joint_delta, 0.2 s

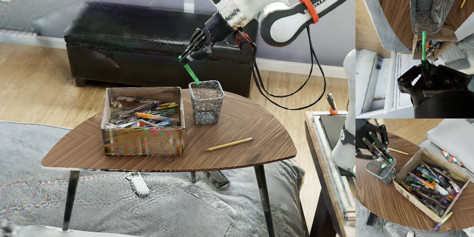R joints 18 -25 -21 -146 4 169 -15, 577 -21 220, 70 10 -70, -14 99 1, 12. Camera 600 1157 960, 0 -77 -63, -100 0 1

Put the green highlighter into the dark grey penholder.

R514474483474507520477488
